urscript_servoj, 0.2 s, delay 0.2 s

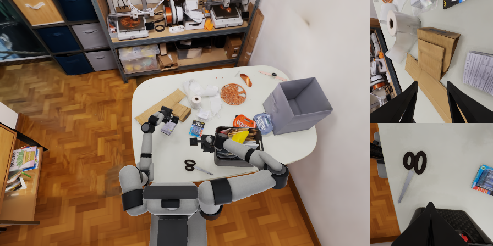R joints -78 73 -90 -127 21 31 -46, 311 -162 174, -1 26 -97, 100 2 0, 0. L joints -1 -2 -2 -104 -73 -25 -68, 590 36 118, 53 -46 -71, -67 28 -69, 43. Camera -98 -37 1290, 46 -2 -89, -1 -100 1
servoj([-1.3674, 1.2670, -1.5778, -2.2082, 0.3683, 0.5421, -0.8043]) # right
rq_move(255) # right
servoj([-0.0246, -0.0321, -0.0404, -1.8142, -1.2764, -0.4297, -1.1917]) # left
rq_move(133) # left

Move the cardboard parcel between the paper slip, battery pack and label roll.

halt
